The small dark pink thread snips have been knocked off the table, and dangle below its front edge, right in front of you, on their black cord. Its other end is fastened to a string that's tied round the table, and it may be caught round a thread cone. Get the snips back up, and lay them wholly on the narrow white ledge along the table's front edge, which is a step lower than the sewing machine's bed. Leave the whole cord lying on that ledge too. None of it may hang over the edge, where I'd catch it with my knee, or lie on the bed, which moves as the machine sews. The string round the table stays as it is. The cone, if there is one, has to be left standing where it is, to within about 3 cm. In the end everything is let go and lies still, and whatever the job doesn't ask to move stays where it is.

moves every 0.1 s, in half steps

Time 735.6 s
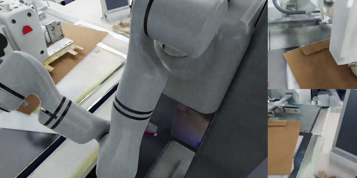C545 R501603494424559526534502594062e585589438 L412604362449560562576497565062e494587300

L505500496500502500500
L510500494498506501500
L520502483497510503500
L530504477497514503500
L544506465495522504500
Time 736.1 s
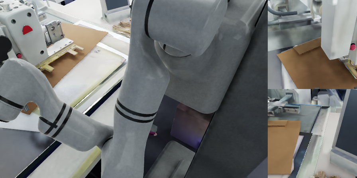C545 R501603494424559526534502594062e585589438 L417603360454559566582500557062e496586297

L553508460494528505500
L556508452494528505500
L559508452494528505500
L541506465496518501500
L542506467496520501500
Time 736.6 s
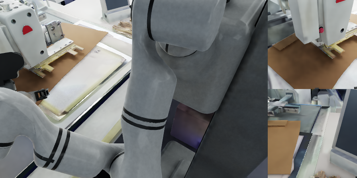C545 R501603494424559526534502594062e585589438 L430604351468560573593507535062e501582287

L554504462494528505500
L540506466494518502500
L540504466495520504500
L554504462495528507500
L542506467496518501500
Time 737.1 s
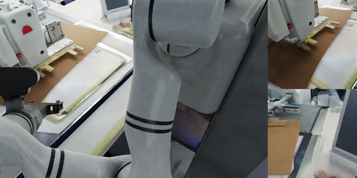C545 R501603494424559526534502594062e585589438 L443605343482562576598513513062e503578281

L542506469497520503500
L555508466496528508500
L544508471497518503500
L545510475498518504500
L556512473498528510500
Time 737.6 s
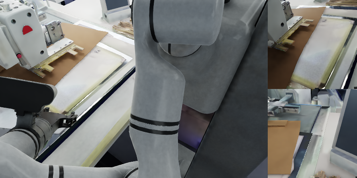C545 R501603494424559526534502594062e585589438 L455607336494563577598520491062e506576277

L546512477498520504500e523482478
L546514480500518506500e527482477
L555520475501524510500
L548516480500518506500
L550516484502518506500
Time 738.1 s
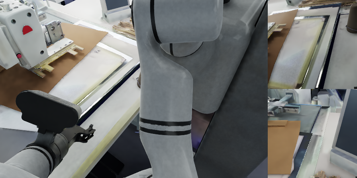C545 R501603494424559526534502594062e585589438 L466611331503563577593526474062e511573274

L561520482502526512500e533482483
L550518484501520504500e527476480
L544516478500518506500
L556520476501524510500
L551518483500518506500
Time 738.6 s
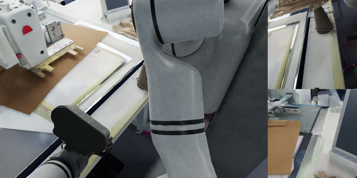C545 R501603494424559526534502594062e585589438 L481616327515563576581536454062e518570271

L549520487501518507500e527480488
L561524485502528512500e531476484
L543518482499518508500
L539526493501516510500
L551540501503524516500
